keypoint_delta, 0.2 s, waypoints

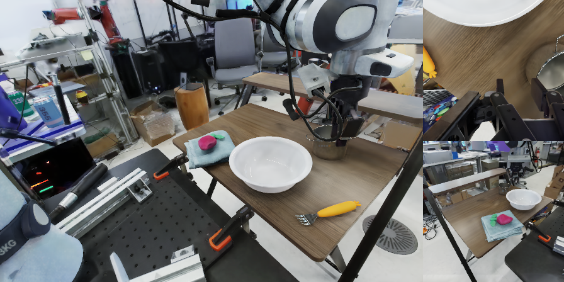R 276 319 443, 0 100 1, 18 0 98, 37. Camera 420, -8 53 84, 99 15 0

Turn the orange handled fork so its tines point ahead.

R485495457509499493494499505
